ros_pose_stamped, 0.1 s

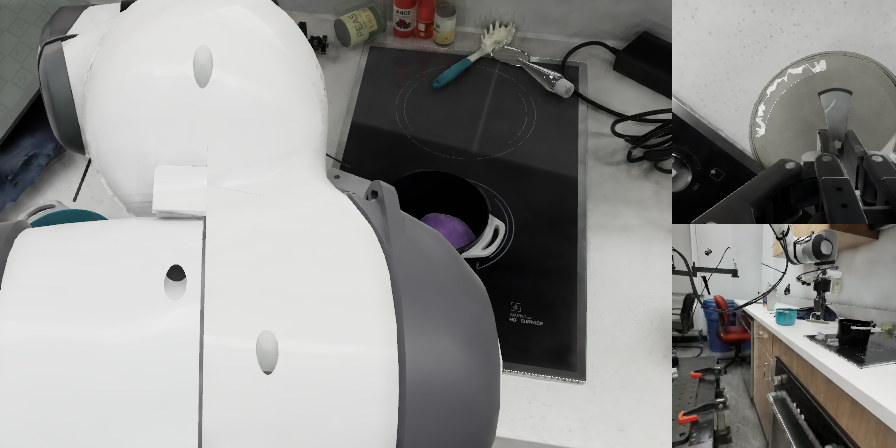R 649 167 66, -1 -1 -100, 75 66 -2, 12. Camera 70 -61 755, 63 14 -76, 18 -98 -3
pose: {position: {x: 0.6491, y: 0.1670, z: 0.0665}, orientation: {x: -0.412, y: -0.911, z: 0.007, w: 0.004}}
gripper: {position: 0.0117}

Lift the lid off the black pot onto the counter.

pose: {position: {x: 0.6588, y: 0.1734, z: 0.0496}, orientation: {x: -0.413, y: -0.911, z: -0.001, w: 0.000}}
gripper: {position: 0.0001}
